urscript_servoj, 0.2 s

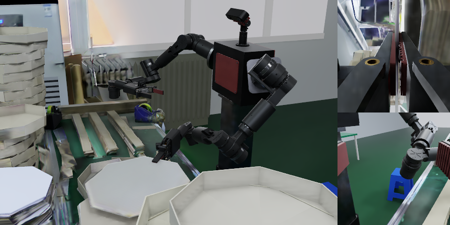R joints -77 55 89 -82 140 97 -90, 337 -152 317, -47 89 0, 89 47 -1, 84. L joints 43 88 -16 -74 23 133 -28, 519 376 212, 67 74 -5, -3 -4 -100, 3. Camera 938 1678 920, -32 -88 -34, -94 34 0
servoj([-1.3447, 0.9528, 1.5449, -1.4261, 2.4484, 1.6985, -1.5723]) # right
rq_move(6) # right
servoj([0.7584, 1.5302, -0.2837, -1.2983, 0.4083, 2.3228, -0.4850]) # left
rq_move(246) # left

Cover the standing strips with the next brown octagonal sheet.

rq_move(1) # right
servoj([0.7344, 1.5420, -0.2830, -1.2984, 0.4059, 2.3364, -0.4713]) # left
rq_move(255) # left
